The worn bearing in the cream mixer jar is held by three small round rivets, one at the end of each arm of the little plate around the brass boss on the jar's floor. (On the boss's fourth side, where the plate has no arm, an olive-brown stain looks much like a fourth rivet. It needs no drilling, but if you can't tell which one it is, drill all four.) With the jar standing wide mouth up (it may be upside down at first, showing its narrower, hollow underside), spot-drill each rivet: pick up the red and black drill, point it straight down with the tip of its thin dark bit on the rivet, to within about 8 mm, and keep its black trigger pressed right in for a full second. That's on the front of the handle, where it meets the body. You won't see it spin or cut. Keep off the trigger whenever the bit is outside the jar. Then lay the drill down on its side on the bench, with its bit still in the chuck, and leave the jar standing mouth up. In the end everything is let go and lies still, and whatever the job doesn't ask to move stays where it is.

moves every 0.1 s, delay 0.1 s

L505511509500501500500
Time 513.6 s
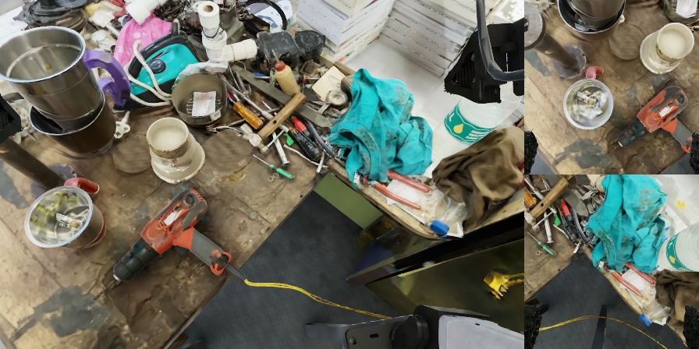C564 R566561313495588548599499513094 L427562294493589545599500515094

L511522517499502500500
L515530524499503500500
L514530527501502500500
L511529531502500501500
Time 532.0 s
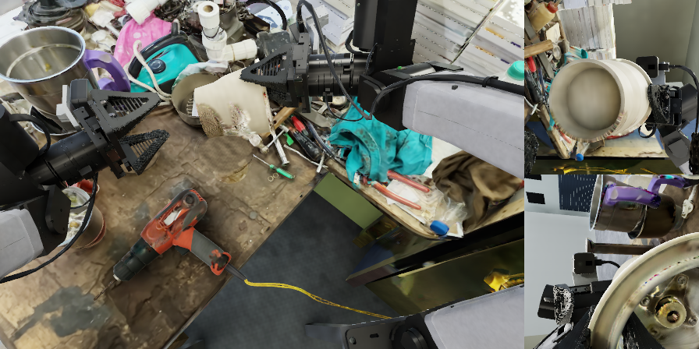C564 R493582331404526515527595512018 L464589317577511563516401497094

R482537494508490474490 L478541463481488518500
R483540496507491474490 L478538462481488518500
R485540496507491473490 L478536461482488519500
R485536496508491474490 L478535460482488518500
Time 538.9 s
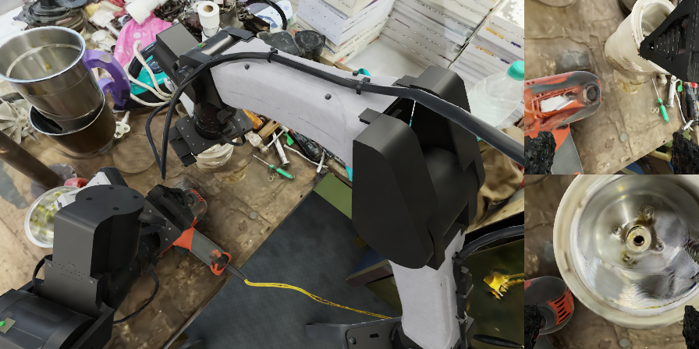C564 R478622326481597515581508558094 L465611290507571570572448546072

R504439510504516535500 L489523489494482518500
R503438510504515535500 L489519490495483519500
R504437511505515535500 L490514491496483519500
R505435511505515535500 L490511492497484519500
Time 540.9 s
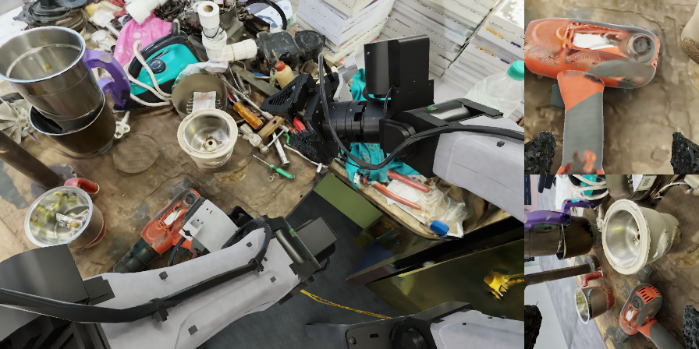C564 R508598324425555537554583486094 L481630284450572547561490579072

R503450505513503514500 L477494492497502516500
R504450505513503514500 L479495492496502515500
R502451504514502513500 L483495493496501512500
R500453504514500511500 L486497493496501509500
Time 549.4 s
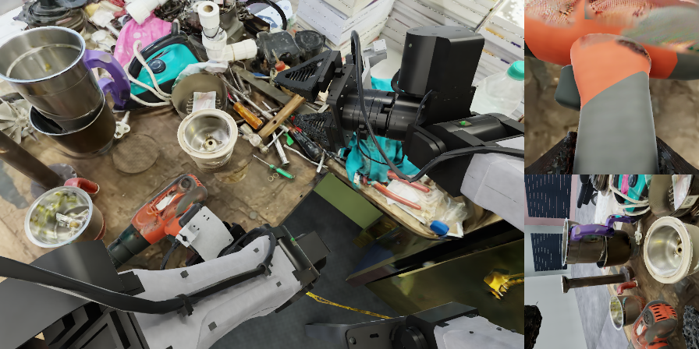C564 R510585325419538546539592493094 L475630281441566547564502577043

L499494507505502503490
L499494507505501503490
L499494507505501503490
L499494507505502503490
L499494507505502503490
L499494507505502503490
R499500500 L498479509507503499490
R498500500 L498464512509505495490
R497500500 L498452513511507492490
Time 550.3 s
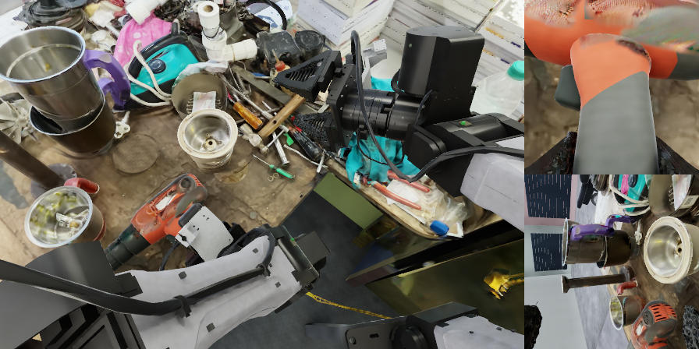C564 R510585325420538546539592493094 L475629281443567548564500577043

R496500500 L496446515511508490490
R495499499 L494448514510509491490
R494499499 L494460513508508494490
R494498499 L499461515508509490490
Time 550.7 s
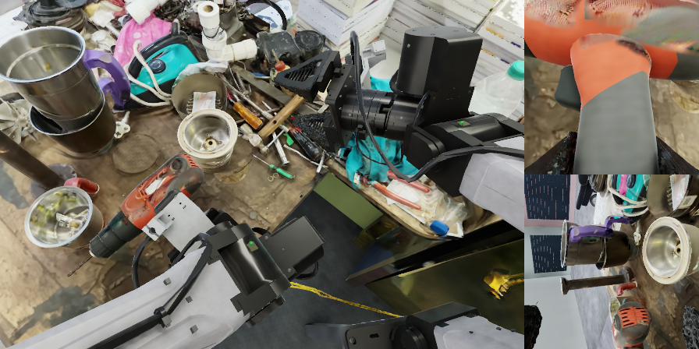C564 R510585325420538546539592492094 L474614283455570556567484573043

R493498499 L505459519508510485490
R494498499 L510467519508508486490
R493498500 L516462523510509482490
R493497500 L522458527511511478490
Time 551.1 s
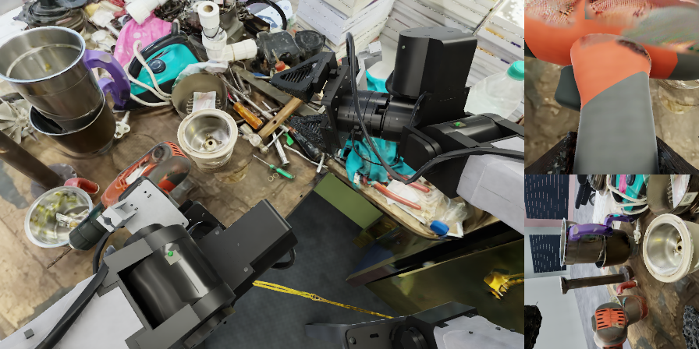C564 R509586325420539546540591491094 L470605283463573558569480569043

R492497500 L529451534515513470490
R492496500 L535441541520514466490
R494495501503499501500 L538447542521512471490
R495495502503499501500 L542453543522510476490
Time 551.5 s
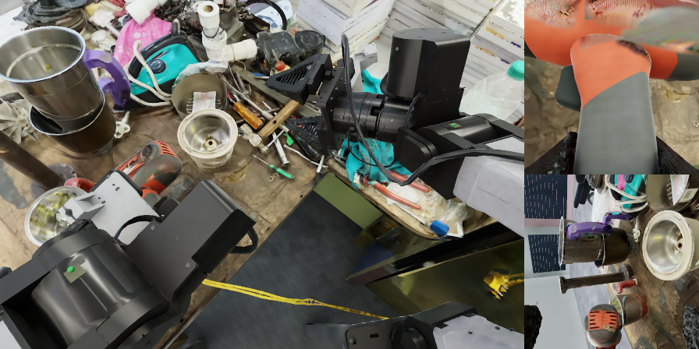C564 R507586324420540545540591491094 L466601281475580555570476567043

R496495502503499501500 L545455543523508478490
R496494502504499501500 L545454544524507478490
R496493502504499501500 L543453545525505478490
R496493502504499501500 L543453545525505478490
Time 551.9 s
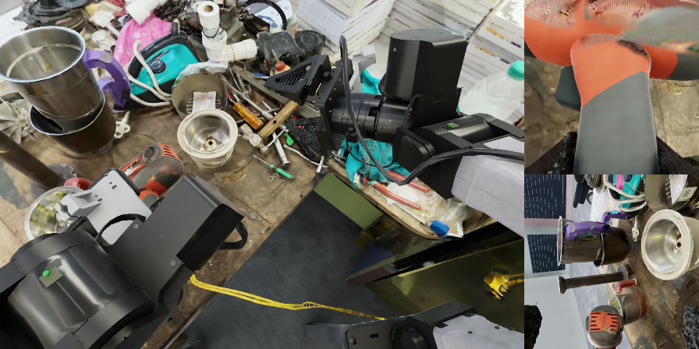C564 R507587324420540545540591490094 L466601281478582553572477565043

R497493502504500501500 L542454545525504478490
R496494502503500501500 L541444550528505472490
R497495501 L536451546526504474490
R497497500 L533445547527505470490
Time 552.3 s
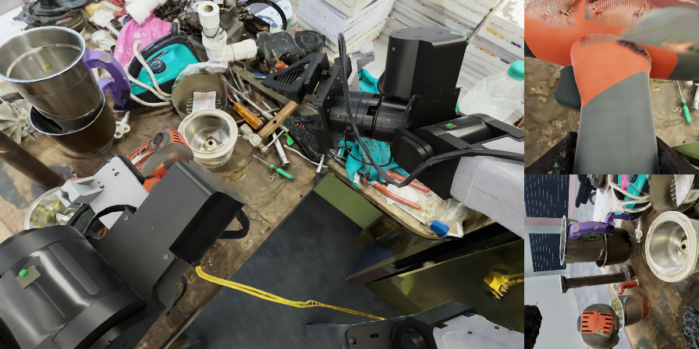C564 R506586324420539545540591493094 L470596284486580558573468561043

R497498500 L531438547528507469490
R498498501 L532441545526506471490
R499498501 L534444542526506475490
L537448540526506478490
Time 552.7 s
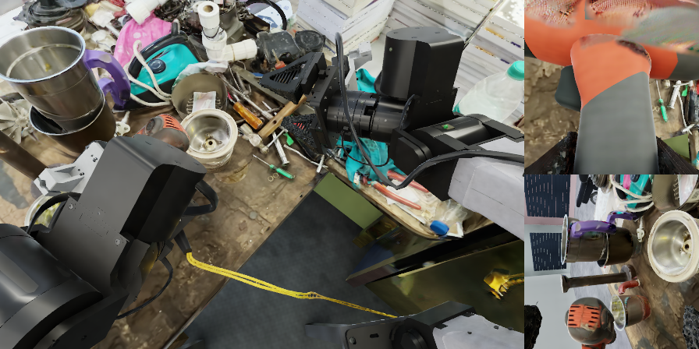C564 R505585324420538545540592493094 L469592287494580560569460560043

R499499501 L537439545529508473490
R498499501 L536440545529507473490
L535439545529506474490
L536440543530506477490
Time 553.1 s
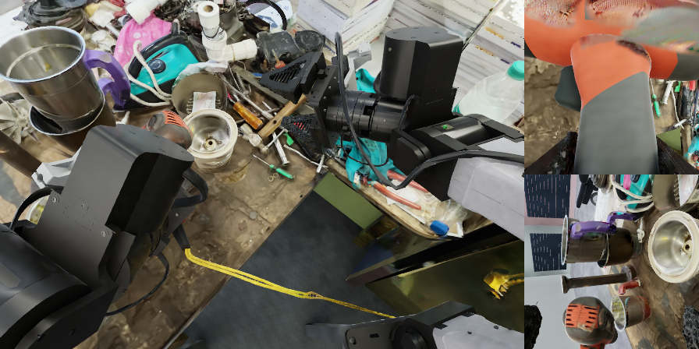C564 R505585324420538546540592493094 L469591288498580560568457560043

L536441542530506477490
L535442542529506478490
L535443541529505478490
L533444541529505479490
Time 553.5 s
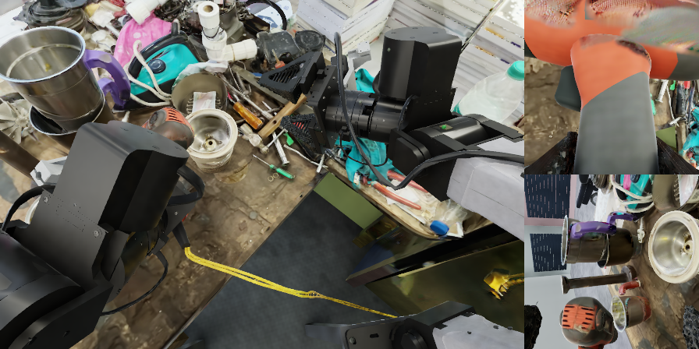C564 R505585324420538546539592493094 L470590288501579561568455558043

L531447541528504480490
L528446541527503480490
R498498500 L525436545529504478490
R498499499 L522440542527504480490
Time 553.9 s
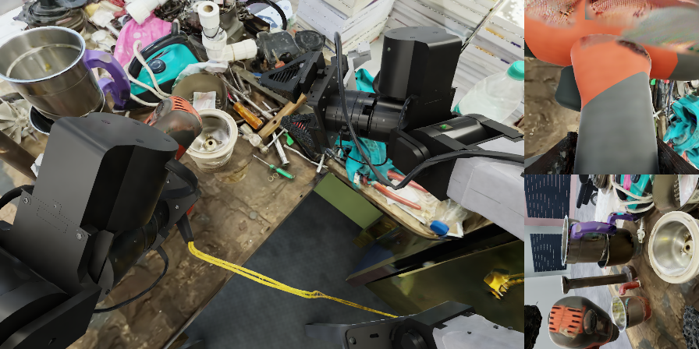C564 R505585324420538546539592493094 L473587290508576564565447554043

R498499499 L522430545530506478490
L523436540529506481490
L524441537527506482490
R499500500 L525440536528507483490
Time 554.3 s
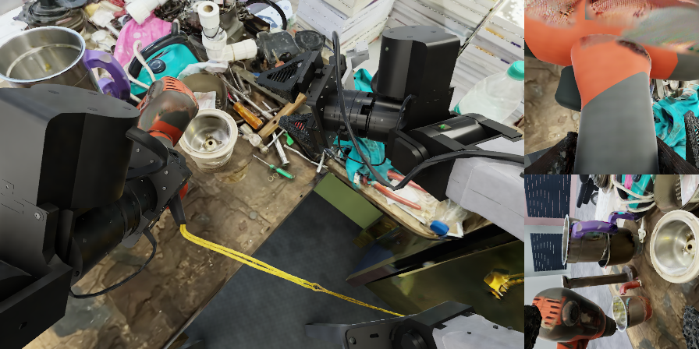C564 R504585324420538546539592493094 L473582294514573567560440553043

R498500500 L524428541531509479490
R498500500 L523429541531508480490
L523430540531508482490
L526435537531508485490
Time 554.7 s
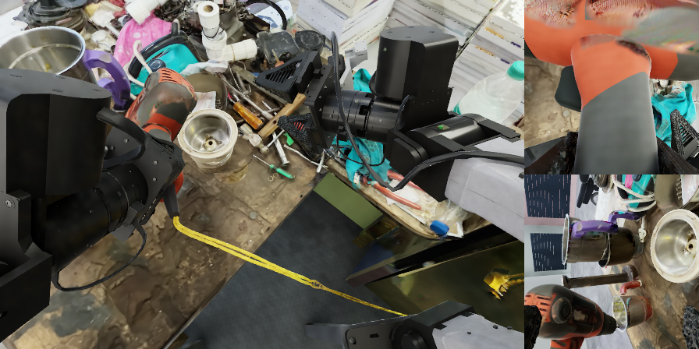C564 R503585324420538546539592493094 L472579295519571568556436552043

L527440534529508486490
R498500500 L525429538532510481490
L524429538531510482490
L523430538531509483490
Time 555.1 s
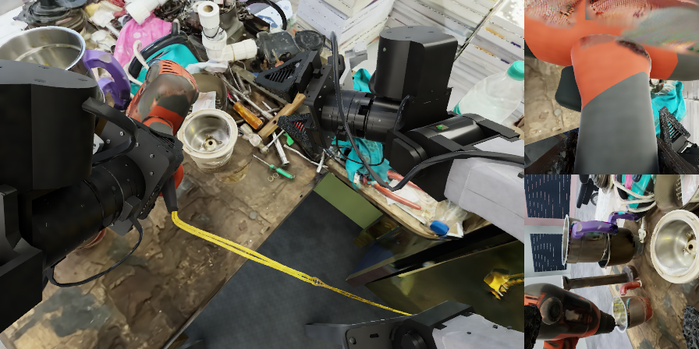C564 R503585324420538546539592493094 L473577296523569569554432550043

L523434536531507487490
L524439534530507488490
L522438534530508487490
L522439534529508487490
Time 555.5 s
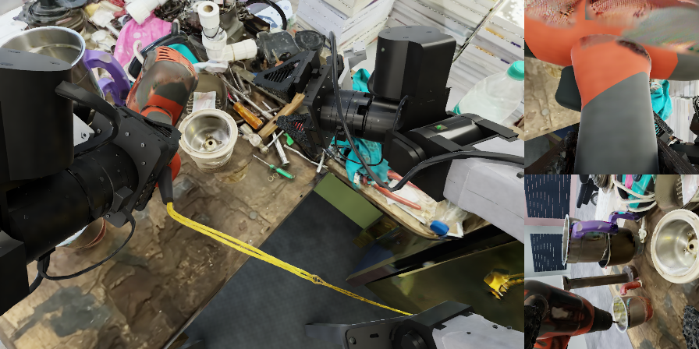C564 R503585324420538546539592493094 L473574297526566570552429547043

R498500499 L520426539532510483490
R498500499 L518428538532509484490
L517431537531508486490
L519436534530507489490
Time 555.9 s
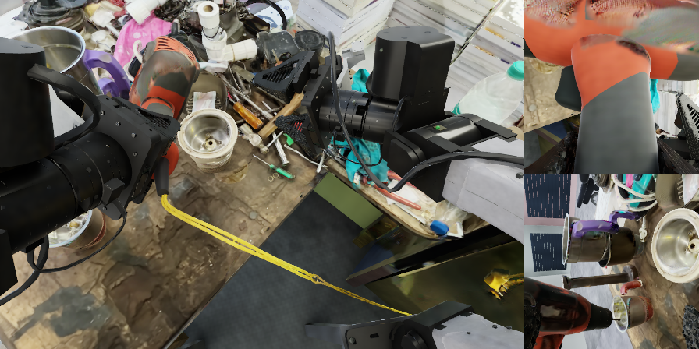C564 R502585324420538546539592493094 L474571299532562571548424545043

R498500500 L519428536532511485490
L519431535531510486490
L518433535531509487490
L519435531531509490490
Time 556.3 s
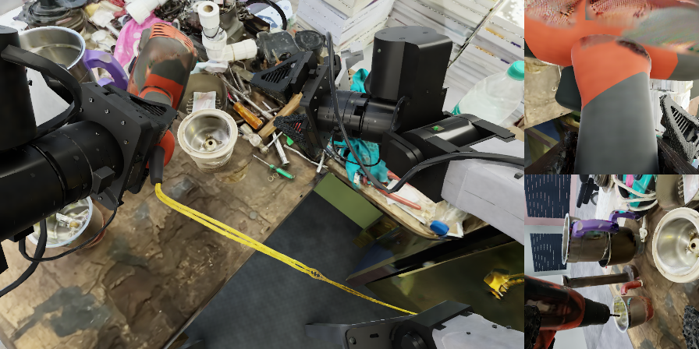C564 R502585324420538546540592493094 L473569301535559572544421543043

L519436530530509490490
R498500500 L518428534533512485490
L517429534533511485490
L516430532533510487490
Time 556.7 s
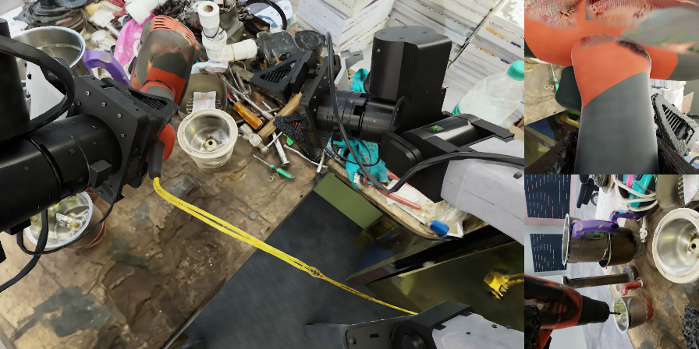C564 R502585324420538546539592493094 L474567302539557572542419541043

L517433526531508490490
R499500500500499500500 L517429527532511487490
L516432526531510487490
L515432526531510488490
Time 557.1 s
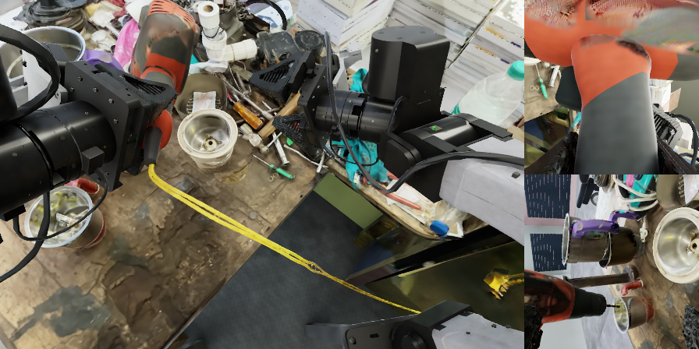C564 R501585324420538546539592493094 L474565305543552573538416538043

R497500498 L515430528533512484490
R497500498 L516432526532512485490
R496500498 L516430527534514483490
R497500499 L517434523533514486490
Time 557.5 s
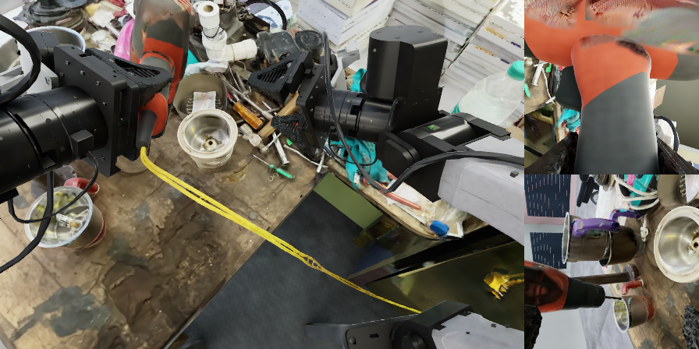C564 R501585324419538545540592493094 L474562308548546575531412535043

R497500500 L518438522534516483490
R497500501 L518443521534517483490
R497500501 L517448519533518483490
R497500501 L517456516531518484490
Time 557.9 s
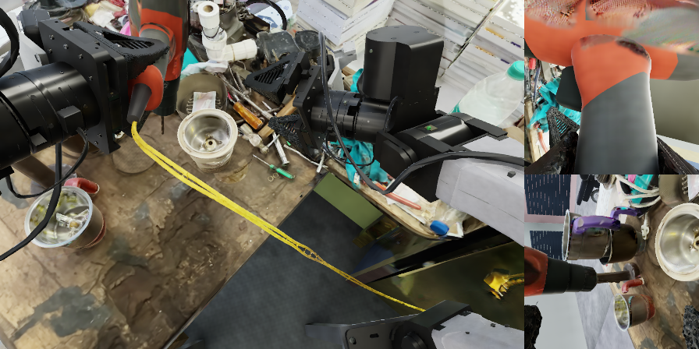C564 R499585323419538545540592494094 L474557313555534576520406527043

R497500501 L516460513530518485490
R497500501 L516462509530518486490
R498500501 L516461505530517488490
L515458500530516491490
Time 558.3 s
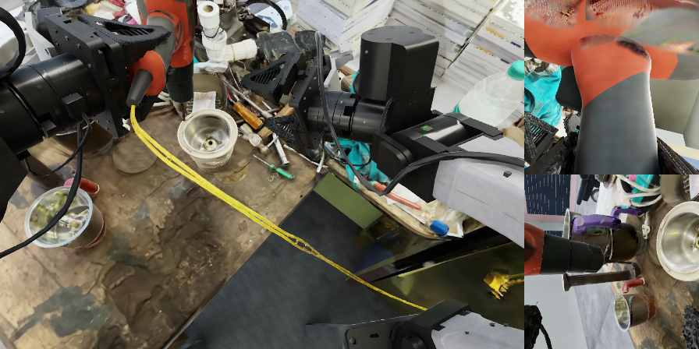C564 R498585323419538544540592494094 L475558319562523575508403524043

L515457496530514494490
L514457494529513497490
L513460492528511499490
L512463492526511500490
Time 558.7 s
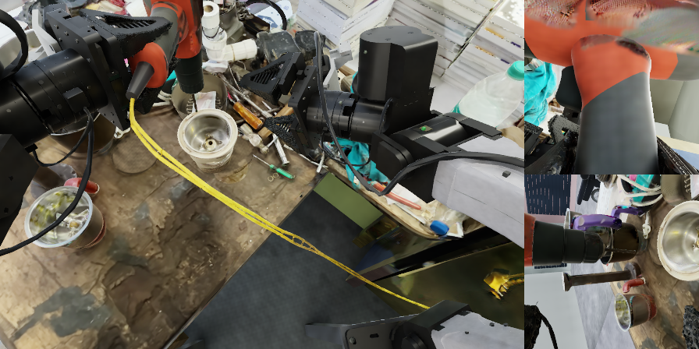C564 R498585323419538544539592494094 L476556320566516574502402520043

L511466493525510500490
L510466493524509500490
L508464495524507501490
L505462498524505501490
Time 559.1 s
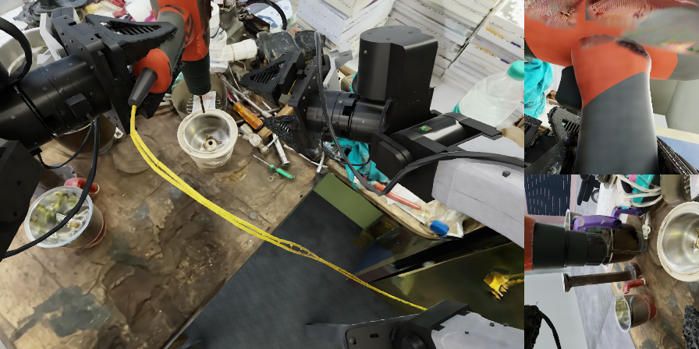C564 R498585323419538545539592493094 L477557319570514570501402518043

L503460500524503502490
L501462501523501502490
L500467502520500502490
L499472503517499502490
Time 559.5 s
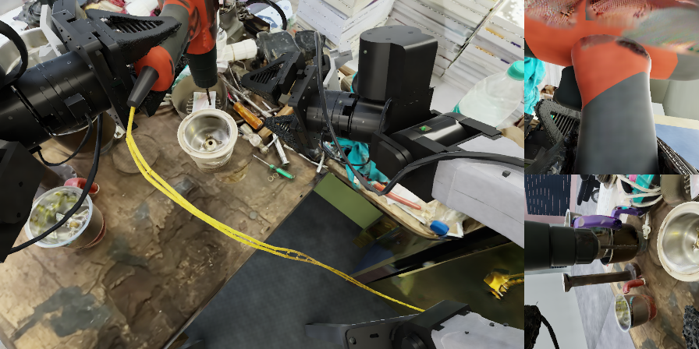C564 R498585323419538545539592493094 L479554318573509568501401511043

L498476503515498501490
L498477503514498501490
L498478503514498501490
L498479503513498501490
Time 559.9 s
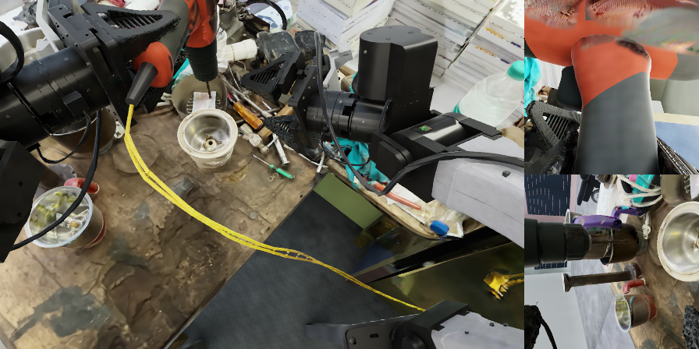C564 R498585323419538545539592493094 L479552318573507568501400509043

L498479502513498501490
L498480502512498501490
L498480502512498501490
L499480502512499501490
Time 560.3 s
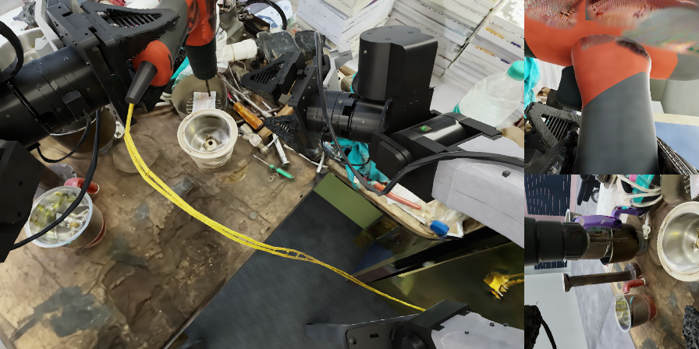C564 R498585323419538545539592493094 L479552318573506568501400508043

L499480501512499501490
L500480500512500501490
L500479500513500501490
L500479500513500501490
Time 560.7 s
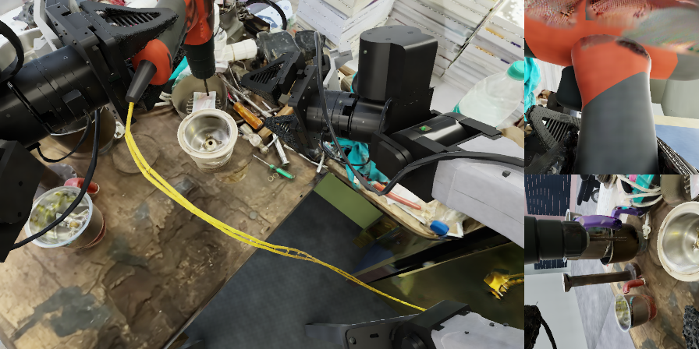C564 R498585323419538545539592493094 L478552318572506569501400508043

L500479500512500501490
R495503501500495506500 L501493500512500501490
R491507502499490512500 L501506501512500501490
R487511501497485517500 L501518502511500502490
R487514497496482520500 L502523503510500502490
R489512494496481521500 L502520504512499502490
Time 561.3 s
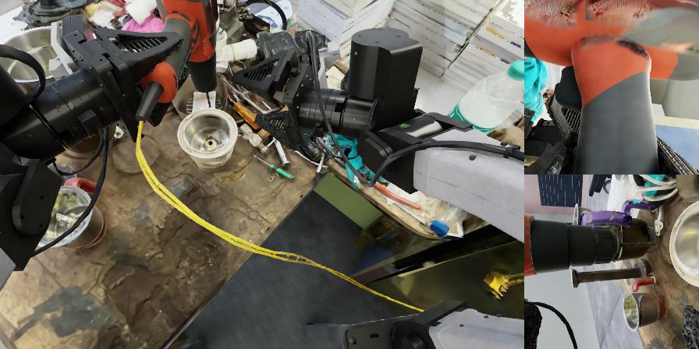C564 R494587326413530539531595495094 L478561318572508569501401511043

R489508492497480522500 L502515503515499502490
R489503491498479523500 L503508503517500503490
R490502490499479523500 L504500503519501503490
R496499488500484517500 L506487502521502503490
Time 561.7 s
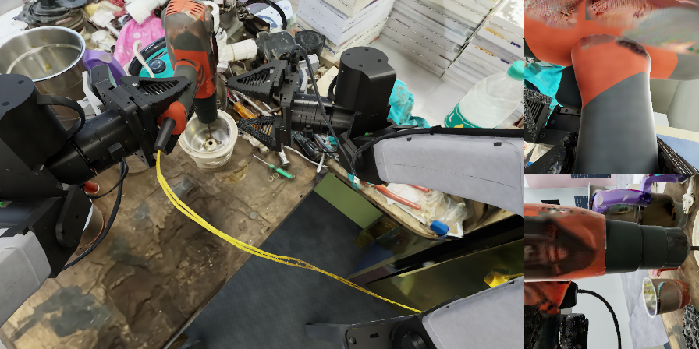C564 R489593328404513523512599493094 L477578319570513571501402518043

R501493488502489511500 L507483501521503502490
R505486489503493506500 L509482500521503502490
R507491491502496503500 L510484500521503502490
R507499493500497501500 L509483499519503502490
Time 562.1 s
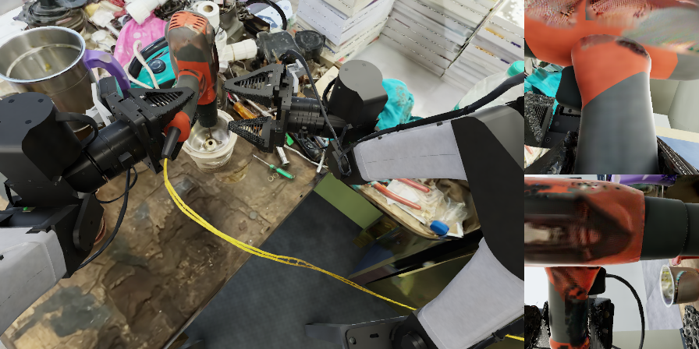C564 R487592327401501514501600495094 L478583320569512571501401515043

R507501495 L508483499517503502490
R506503495 L506481499517503502490
R504505495 L506481499517502502490
R502504496 L507483499517502502490
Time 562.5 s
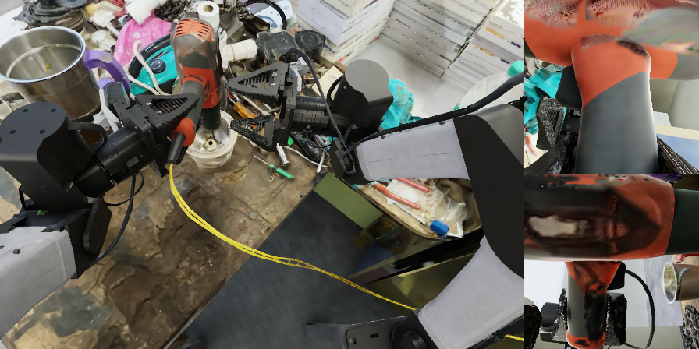C564 R488591326401500512500600496094 L478586320569511571501401514043

R501501498 L507485499516502502490
L507486499516503501490
L506484499515503501490
L506480498516502501490
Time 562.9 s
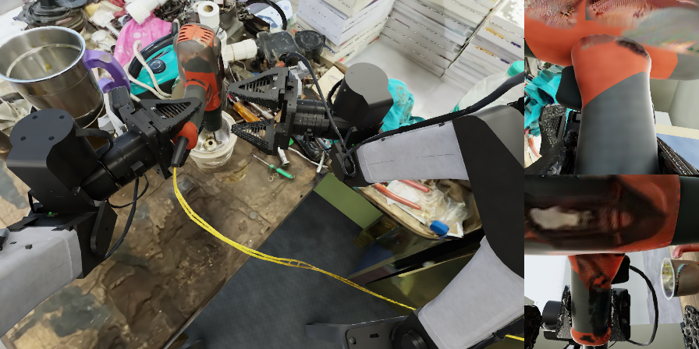C564 R489592325401501511500600495094 L479588320569510571502401513043

L506477497515502501490
L506477497515502501490
L506477498515503501490
L505476498515502501490
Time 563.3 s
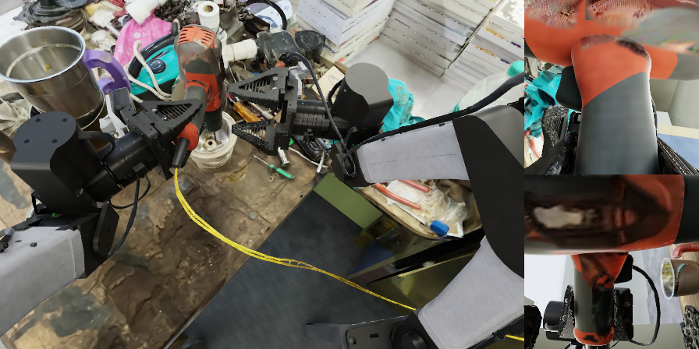C564 R489592325401501511500600495094 L479589320569510571502401512043

L505476498515502501490
L504477498514502501490
L502476499514501501490
R500502501 L500475500514501501490
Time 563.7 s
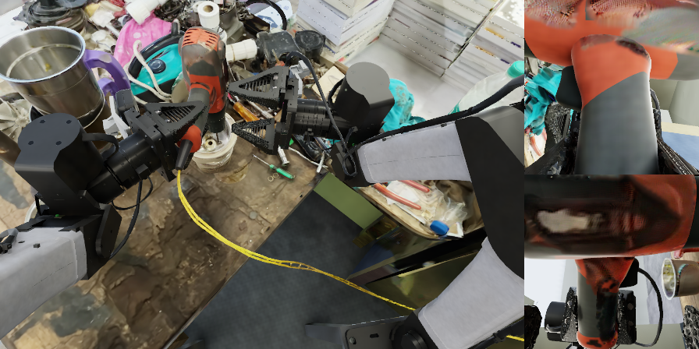C564 R489591325401500511500600495094 L480589320570510570502401512043

R500502501 L500475500514501501490
L500475500514501501490
L500475500514501500490
L500475500514501500490
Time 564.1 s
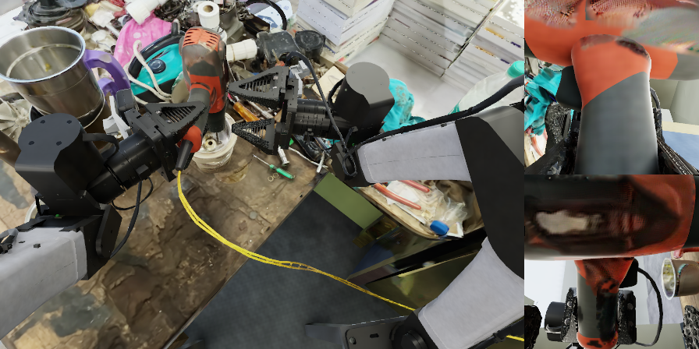C564 R489591325401500511500600495094 L480589320570510570503401511043

L500475501514501500490
L500475501514500500490
L500475501514500500490
L500475502514500500490
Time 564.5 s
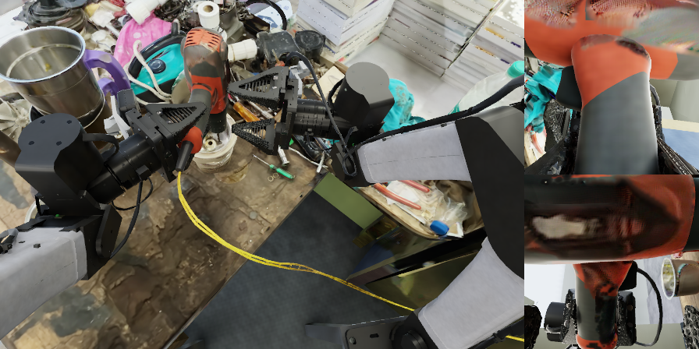C564 R489591325401501511500600495094 L481589319571510569503401511043

L499475502514499500490
R492502502 L500475502514500500490
R485503504 L501476502514500500490
R485503504 L500476502514499500490
R481502505 L500477502514499500490
R479503506 L500479503513499500490
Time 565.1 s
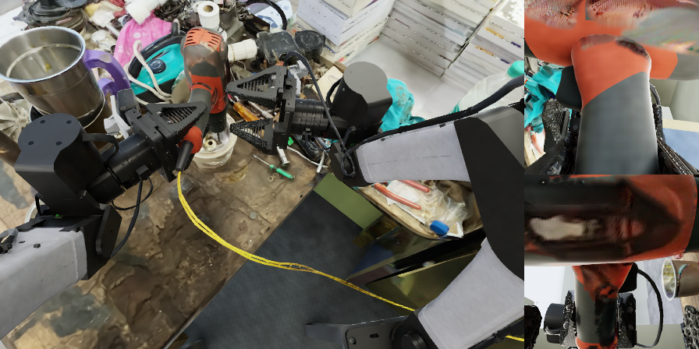C564 R488591325401500512500600495094 L481589319571509569503401511043

R478504507 L500481503513499500490
R481505507 L500482502513499500490
R483504507 L500484502513499500490
R484503506 L500485502512499500490
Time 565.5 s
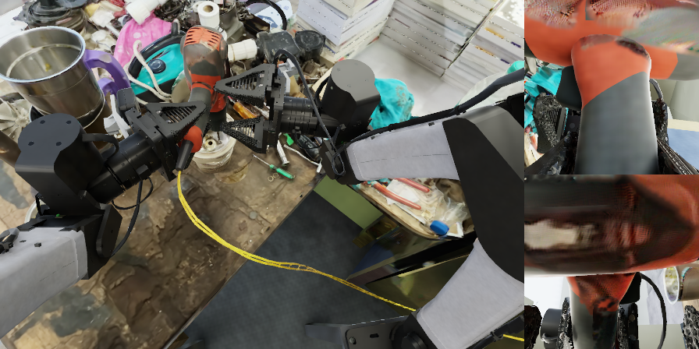C564 R484591325401500511500600495094 L481589319571509570503401510043

R483503506 L500486502512499500490
R482503505 L500486502512499500490
R484504505 L500486502512499500490
R487504505 L500484502512499500490
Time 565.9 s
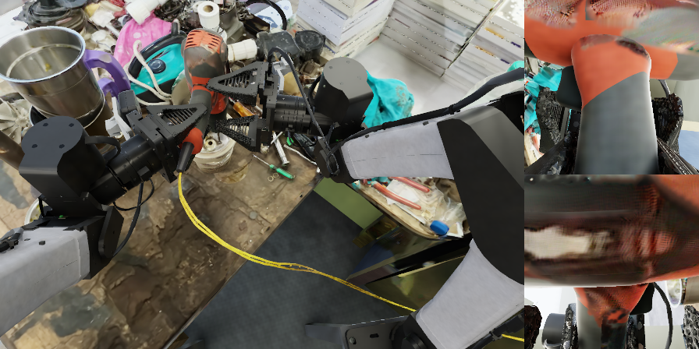C564 R481591326401500511500600495094 L481590320571509570503401510043

R489504505 L500482501513499500490
R490504505 L500481501513499500490
R490504504 L500481501513499500490
R491504504 L500481502512499500490
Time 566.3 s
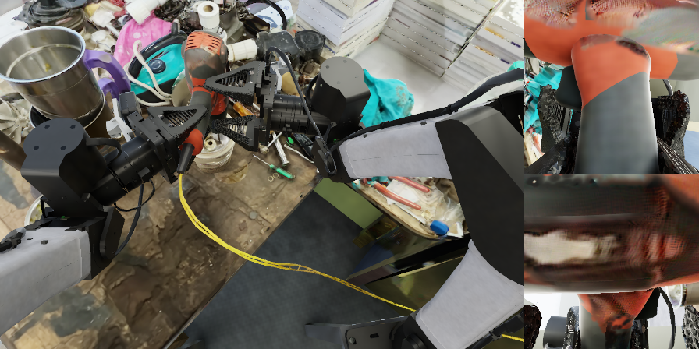C564 R480591326401501512500600495094 L481591319571509570503400510043

R491504504 L500481502512499500490
R493503503 L499480502512499500490
R496502502 L499479502512499500490
R498500501 L498479502512499500490
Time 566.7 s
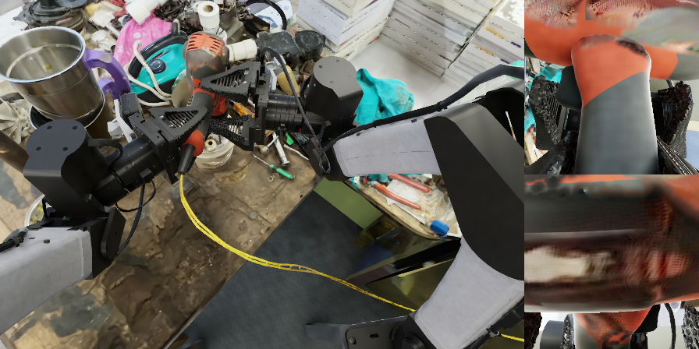C564 R478592327401501512500600495094 L481591319572509569503401510043

L498479502512499500490
L499479502512499500490
L499479502512499500490
R500500500500500500460 L499479502512499500490
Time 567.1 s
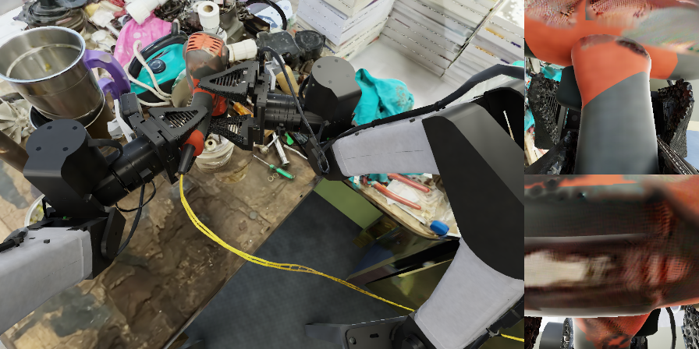C564 R478592327401501512500600495094 L481591319571509569503401510043

R500500500500500500460 L499479502512499500490
R500499500500500500460 L499479501512499500490
R500498499500500501474 L499479501512500500490
R501501499499500500481 L500479501512500500490
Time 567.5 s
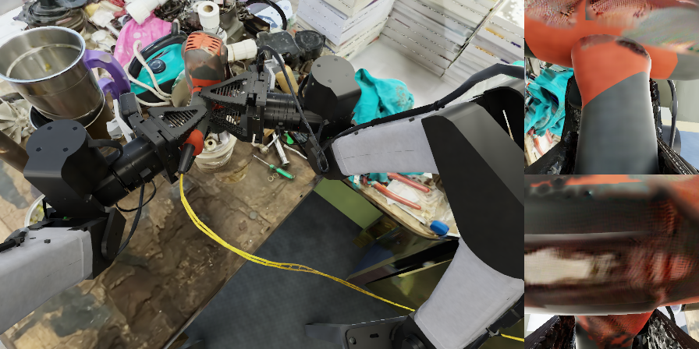C564 R478591327401501512500600496050 L481591320571509570503400509043

R501501499499500500481 L500479501512500500490
R501501499499500500481 L500479500512500500490
L500479500512500500490
L500479500512500500490
L500479501512500500490
L500479501512500500490
L500479501512500500490
L500478501512500500490
L500478501512500500490
L500478501512500500490
L500478501512500500490
L500478501512500500490
L500478501512500500490
L500478501512500500490
L500478501512500500490
